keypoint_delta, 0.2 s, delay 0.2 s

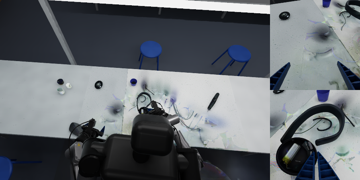R 144 1231 510, -42 68 61, 85 7 52, 5. L -255 1180 363, 29 57 77, 94 0 -35, 101. Camera 1309, 2 87 49, 100 -2 0

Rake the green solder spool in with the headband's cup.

R456527547499498501489498496
